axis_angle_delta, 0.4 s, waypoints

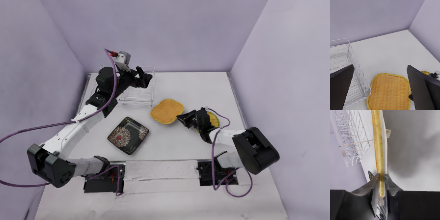R 295 -118 77, 76 45 -48, -35 -34 -87, 10. L 381 82 362, 83 -56 -5, -53 -81 26, 88. Camera -123 1 852, 52 -3 -85, -3 -100 2

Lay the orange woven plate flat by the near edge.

right position: -3.3 -1.7 1.1; rotation: -0.03 0.03 1.00 6.0; gripper: 0.0
left position: 0.0 0.0 0.0
